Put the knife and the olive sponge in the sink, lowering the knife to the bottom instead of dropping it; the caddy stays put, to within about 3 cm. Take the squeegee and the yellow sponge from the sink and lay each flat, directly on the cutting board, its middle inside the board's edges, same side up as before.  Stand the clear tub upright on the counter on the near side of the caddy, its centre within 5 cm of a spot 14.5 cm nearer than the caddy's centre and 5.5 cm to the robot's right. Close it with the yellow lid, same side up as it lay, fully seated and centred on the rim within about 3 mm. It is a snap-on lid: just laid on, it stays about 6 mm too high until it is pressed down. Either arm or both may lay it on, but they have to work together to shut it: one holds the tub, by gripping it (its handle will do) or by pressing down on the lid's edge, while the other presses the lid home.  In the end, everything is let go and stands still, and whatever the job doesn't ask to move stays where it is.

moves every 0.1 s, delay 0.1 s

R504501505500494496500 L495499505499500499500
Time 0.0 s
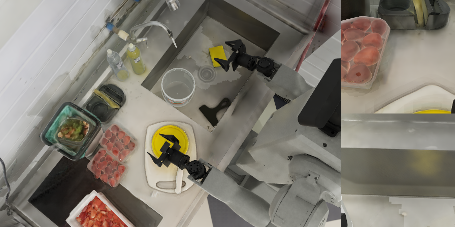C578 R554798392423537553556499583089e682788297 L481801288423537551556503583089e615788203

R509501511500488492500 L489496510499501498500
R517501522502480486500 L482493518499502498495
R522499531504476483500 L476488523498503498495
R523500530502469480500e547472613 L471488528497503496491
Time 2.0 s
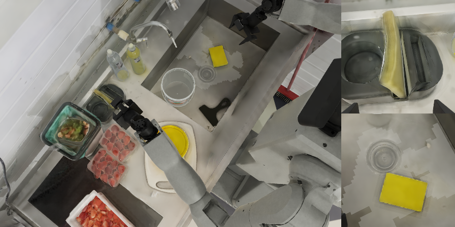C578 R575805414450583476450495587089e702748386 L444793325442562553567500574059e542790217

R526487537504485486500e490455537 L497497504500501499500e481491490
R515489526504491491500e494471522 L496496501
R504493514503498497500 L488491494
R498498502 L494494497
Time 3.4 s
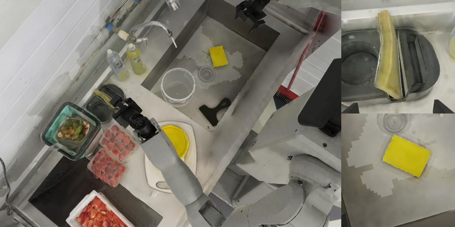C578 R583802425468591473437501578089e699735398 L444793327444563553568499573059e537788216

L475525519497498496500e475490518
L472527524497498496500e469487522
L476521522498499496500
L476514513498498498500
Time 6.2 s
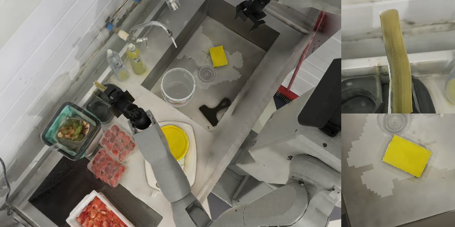C578 R583802424468591473437501578089e699735398 L438784338437551558568500573017e524780213

L578511515500511496490e516505482
L575508514500511496490e512503484
L573505514500511496490
L566501509500509498490
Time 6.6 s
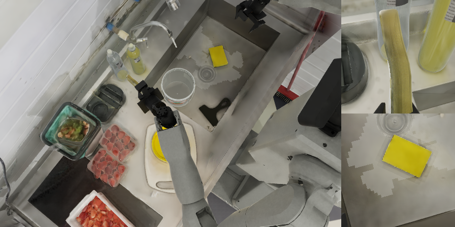C578 R583802424468591473437501578089e699735398 L469789344449554567578496562017e532783208

L571504512500509497490
L575507513500510496490e509502493
L575508516500510496490e506502498
L571507518500511496490
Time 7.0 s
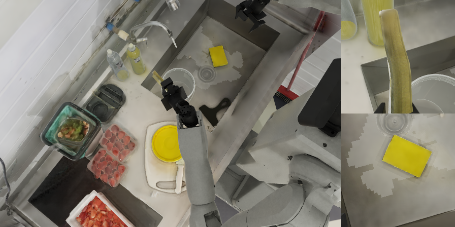C578 R583802424468591473437501578089e699735398 L502793350463558573587493550017e538786206

L559510521499508497490
L560517527498508496490
L563525536497508493490e510511533
L556530539495507493490e508510538
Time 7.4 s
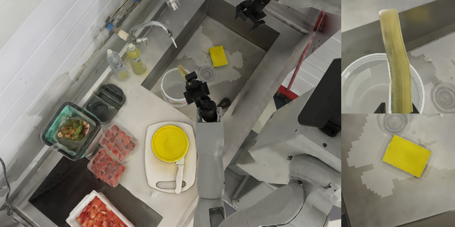C578 R583802424468591473437501578089e699735398 L522797357471560574591492542017e541788211

L542533543494505494490
L536533546495504494490
L538538547495504493490
L539541546494505493490e507502550
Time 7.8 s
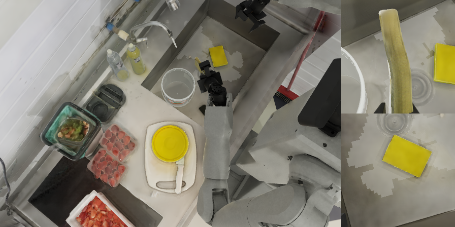C578 R583802424468591473437501578089e699735398 L541815374483570570592487536017e546792228

L527544542495504495490e499498544
L513544539497503496490
L495546531
L492549525
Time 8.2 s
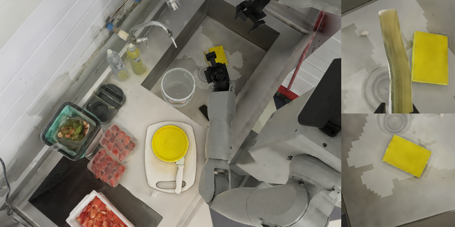C578 R583802424468591473437501578089e699735398 L549831387490574567593483532016e547792242

L492545518
L491538515
L497527510
L501520508
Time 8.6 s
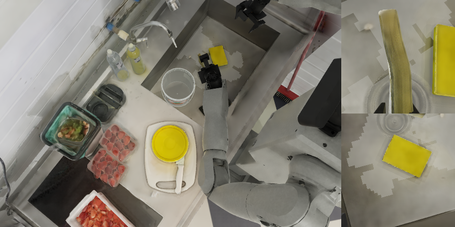C578 R583802424468591473437501578089e699735398 L544850392489575565593484533016e547791249

L503514505
L504512504
L503509502
L503505502
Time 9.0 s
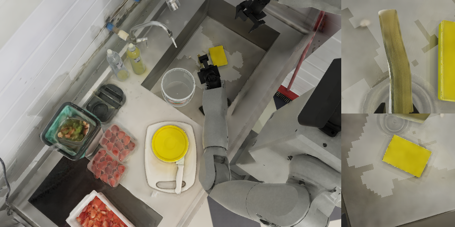C578 R583802424468591473437501578089e699735398 L544856393489574566593484533016e547791252

L503500503
L503499502
L503499502
L503499502
L503499502
L503499502
L503499501
L502499501
